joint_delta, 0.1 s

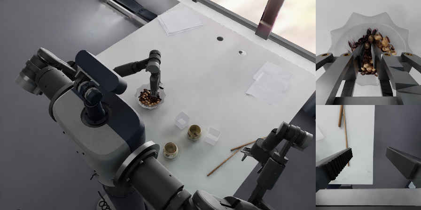R joints -58 64 87 -103 34 135 12, 450 -408 123, -4 1 -100, 1 -100 -1, 75. L joints -117 -91 135 -99 -20 118 9, 465 227 43, 0 1 -100, -87 -50 0, 17. Camera -158 -403 1240, 41 40 -82, 70 -71 0

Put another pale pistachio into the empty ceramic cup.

L499500500500499501499488
